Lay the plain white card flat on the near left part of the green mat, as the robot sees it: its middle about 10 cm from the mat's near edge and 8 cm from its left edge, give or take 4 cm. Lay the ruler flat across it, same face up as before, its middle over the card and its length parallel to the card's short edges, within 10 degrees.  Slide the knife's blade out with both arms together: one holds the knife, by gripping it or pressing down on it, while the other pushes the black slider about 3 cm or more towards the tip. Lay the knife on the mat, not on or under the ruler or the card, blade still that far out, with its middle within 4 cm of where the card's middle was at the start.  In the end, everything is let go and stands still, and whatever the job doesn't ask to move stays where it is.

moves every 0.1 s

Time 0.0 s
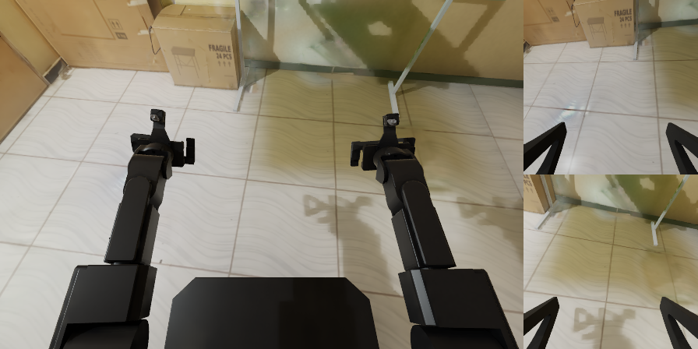C560 R576629350510552585599485498099e581607233 L437628352490552585599516502099e432607234

R495498503500499501500e500499503 B500500502
R482493511501494502500e501498511
R462484523504488504500e503496523
R444473534506482505500e505493536
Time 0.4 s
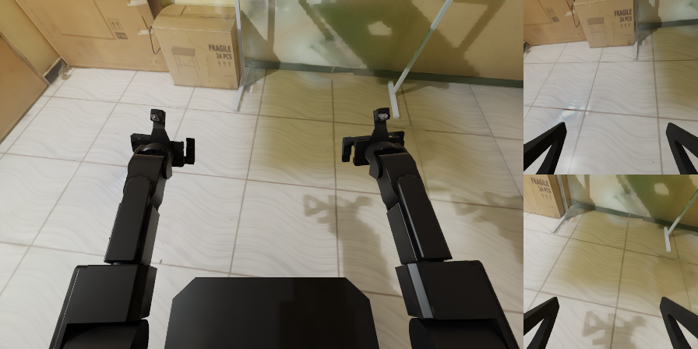C560 R568628353501551586599489505099e582606235 L437628352490552585599516502099e432607234

R429465538506477505500e506488546
R419459536507473506500e507484554
R410453530507469505500e508478560
R409452521507467503500e508471563
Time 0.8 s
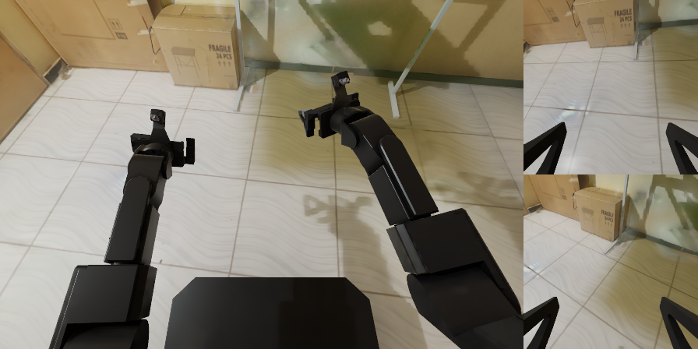C560 R530609367457540581588498547099e584599258 L437628352490552585599516502099e432607234

R410451511507465502500e508464565
R417454500505464500500e507456565
R428458491504465497500e507449563
R443463486503467495500e507443559
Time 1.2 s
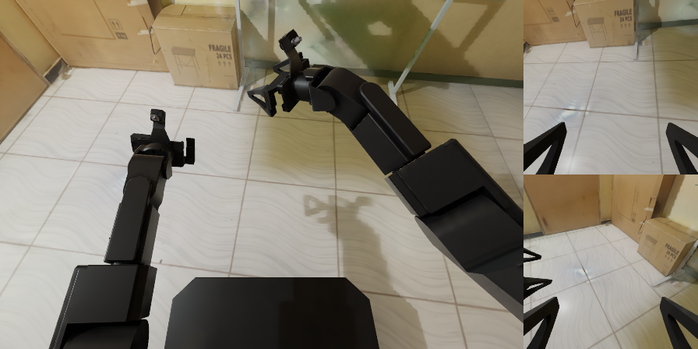C561 R498588362420532551553496585099e588581281 L439627350491552585599516501099e433606232

R457469482502468494500e506438554
R474475482501472492500e505434547
R489479485500476490500e505432540
R501480488499479490500e505432532
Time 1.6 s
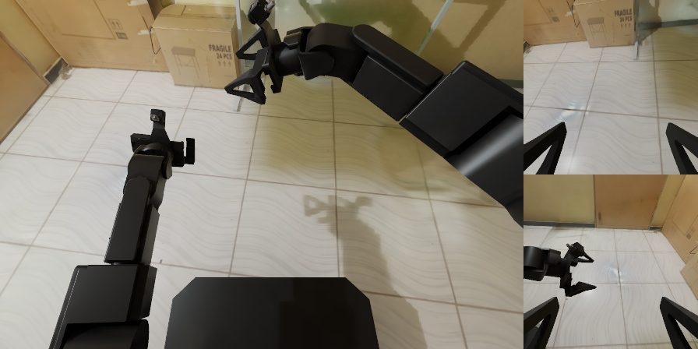C561 R486577353409537518517494598099e589559297 L439627350491552585599516501099e433606232

R509479493499483491500e503434526
R517480499499487491500e503437519
R522480501498490492500e503442513
R524480505498494493500e503448508
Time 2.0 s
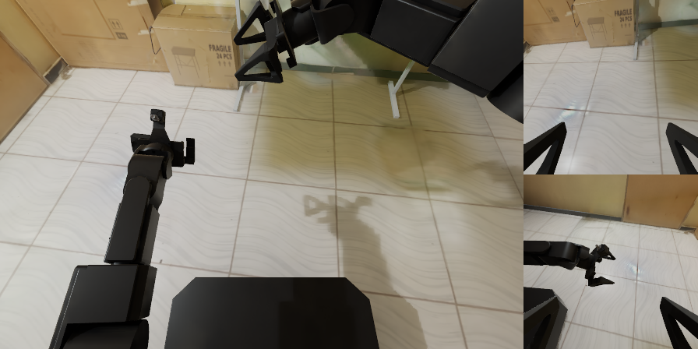C561 R490565348411545493491498600099e590533306 L439627350491552585599516501099e433606232

R523481506499496494500e503455504
R521484506500497495500e502464502
R516488506500498496500e501473501
R511492506e501484500
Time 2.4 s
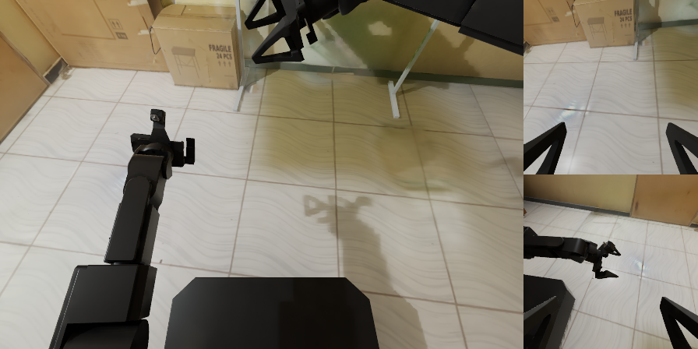C561 R496559349414549487485500599099e590520307 L439627350491552585599516501099e433606232

R506498505e501493500
R504500502
R503500502
R502499502
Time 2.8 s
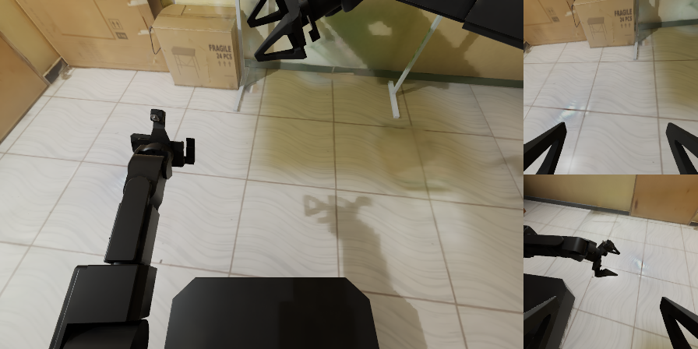C561 R497559349414549488486500599099e590519307 L439627350491552585599516501099e433606232

R502499502
R502500502
R502499502
R502499501
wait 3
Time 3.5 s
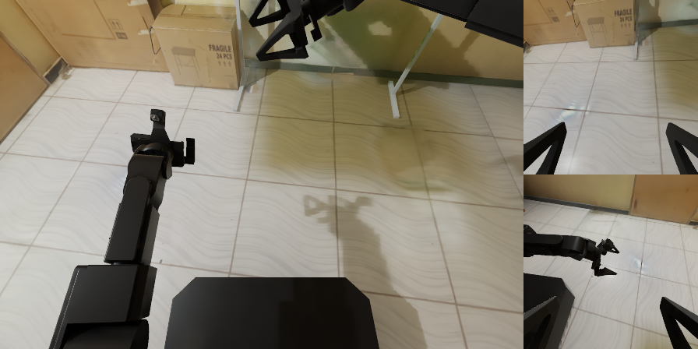C561 R498559349414550488486500599099e591519307 L439627350491552585599516501099e433606232

hold
L502495503501500500500e499499503
L508482512503501498500e497497511
L517463524507502496500e493494523
L525436538512503494500e488490538
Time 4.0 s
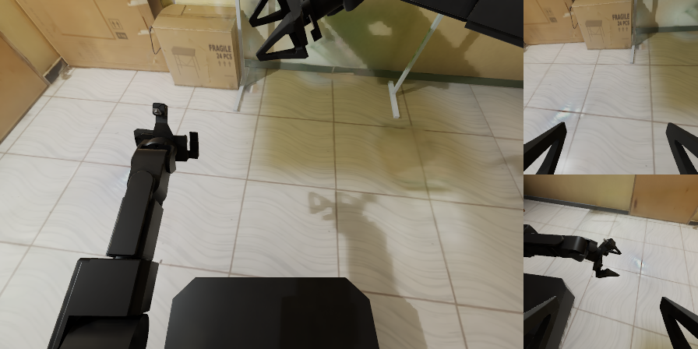C561 R498559350414550488486500599099e591519307 L443622354493550586599510502099e432605237

L533415544515505493500e484484549
L542404542516507491500e482478556
L551400535514510490500e480472560
L557399526512512491500e479464563
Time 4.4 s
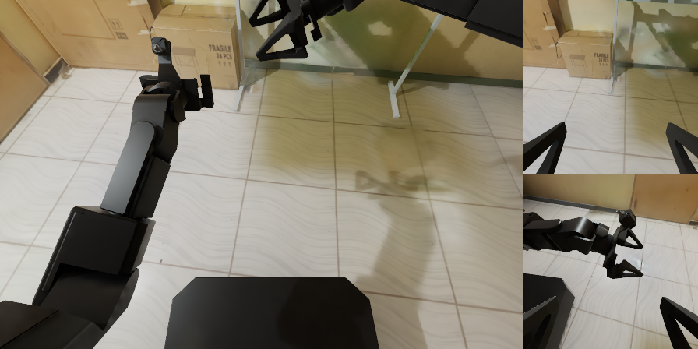C561 R498559350414550488486500599099e591519307 L459590368507537593600494494099e426596257

L560401515510513491500e479456564
L562410503506515493500e479448562
L561424491501517496500e479441558
L555438481497517499500e479435552
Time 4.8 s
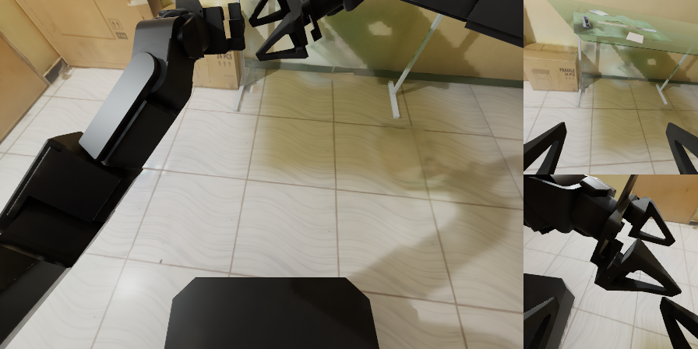C561 R498558350414550488486500599099e591518307 L482561369528536589596481478099e418576280

L545454473493515502500e480431545
R498502500 L541466464491515505500e482428538
R496503499 L539474455489515508500e488427533
R494503497 L528486450487513510500e490429526
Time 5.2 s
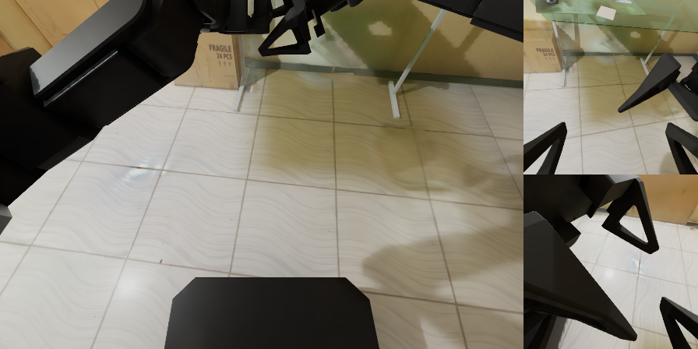C561 R499557350414549489487499599099e592518307 L494554359538552577593480468098e412553294

R497503498 L495504460484504513500e484432513
R498502499 L477513462482500516500e483437505
R498501499 L473512463483498515500e487443502
L470511465485497514500e489450498
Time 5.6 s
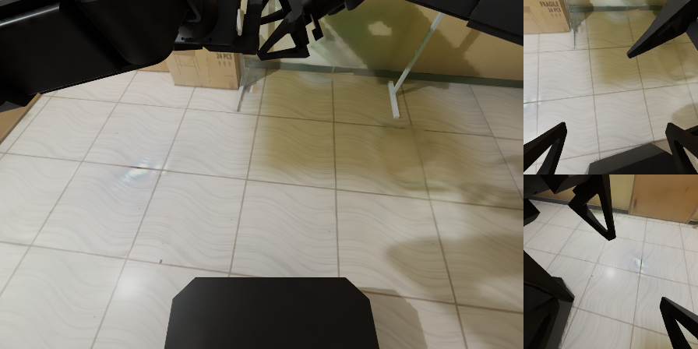C561 R498559350414550488486500599099e591518307 L487558344526576559596488473098e407528298

L468510468487496513500e490458496
L470507474490495511500e492466495
L477502481493496508500e494474495
L486500487496498504500e496483496
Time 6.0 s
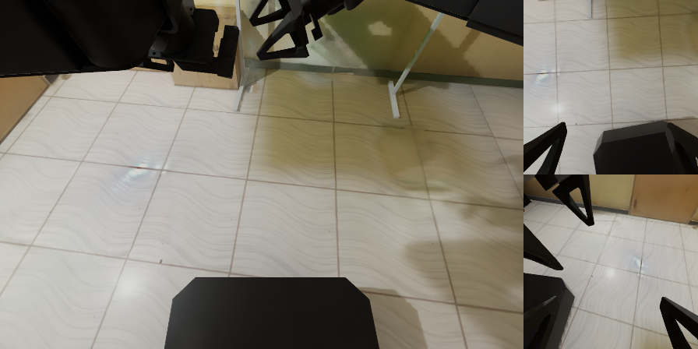C561 R498558350414550488486500599099e591518307 L476563334509588546598499482098e404515296

L494498494e497492498
L497497498
L499497499
L499497499
L499497499
L499497499
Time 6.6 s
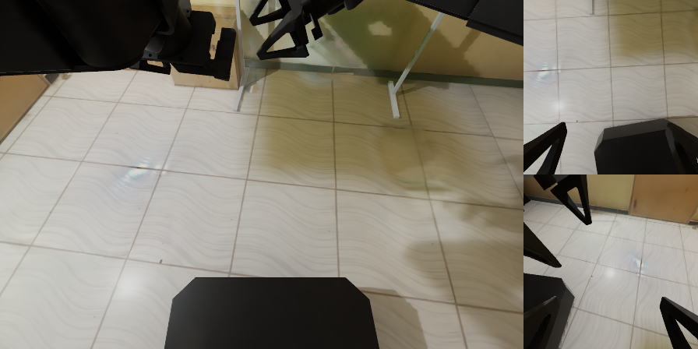C561 R498558350414550488486500599099e591518307 L475563333509589545598499482098e404513296

L499498499
L499498499
hold
hold
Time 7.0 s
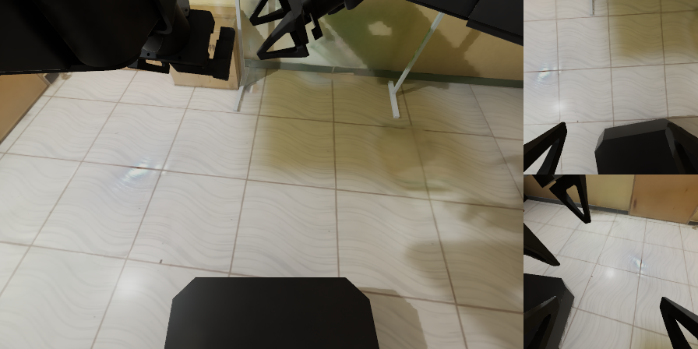C561 R498558350414550489486500599099e591518307 L475562332509589546598500482098e403513295

hold
B505499501
B510497502
B514496503
B518494504
B520494504
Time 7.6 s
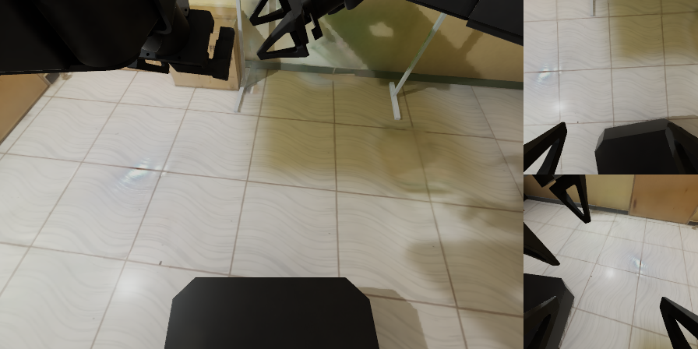C559 R495558352414550488486500599099e588518309 L472563334508589546598500483098e401513297

B520494504
B521494504
B521494504
B521493505
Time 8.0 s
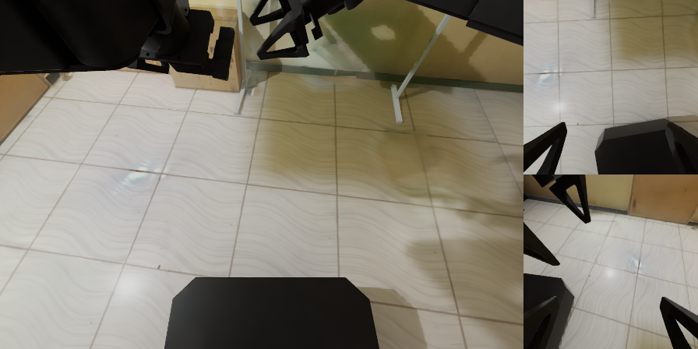C560 R495558355414550488486500599099e588518312 L472562337508589546598500483098e401513300

B520493505
B520493504
B520494504
B520494504
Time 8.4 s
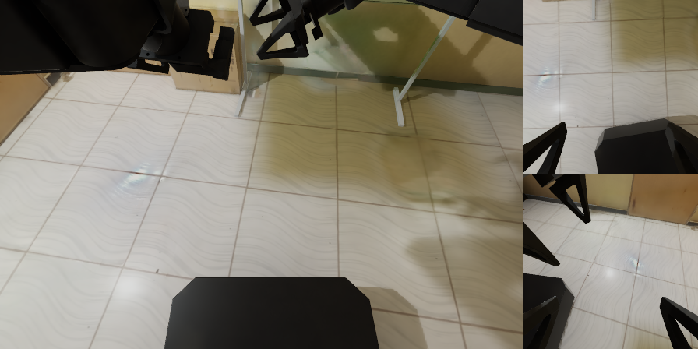C561 R499557354414550489487500599099e592517310 L476561337509589545598500481098e404511301

B520494504
B521494505
B521494505
B521494505
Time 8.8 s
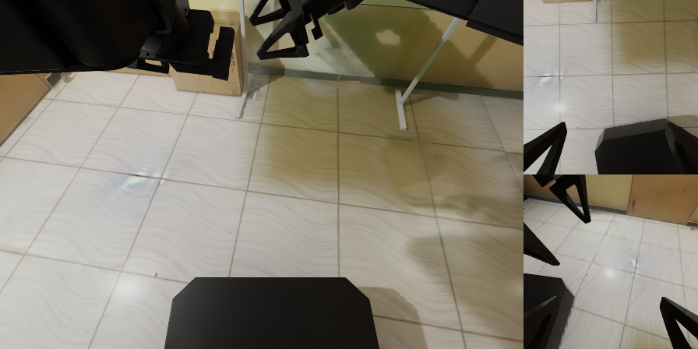C560 R495556348414550488486499599099e588516305 L472560330508589546598500483098e401510293

B520493504
B520493504
B520493504
B520494504
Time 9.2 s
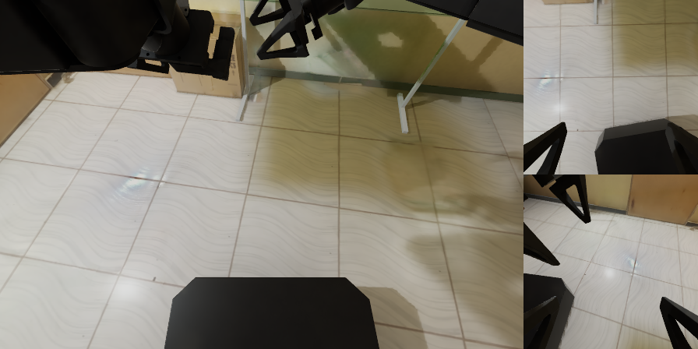C561 R494558350414550488486500599099e588518308 L471562333508589546599500483098e400512295

B520494504
B520494504
B521494504
B521493505
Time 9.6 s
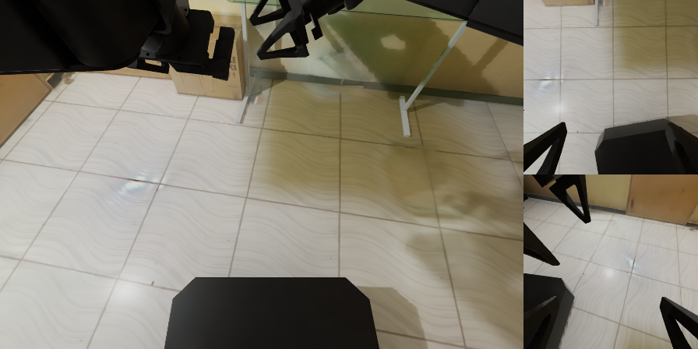C560 R495558351414550488486500599099e588518308 L472562333508589546598500483098e401512296

B521493505
B521493505
B520493504
B520494504
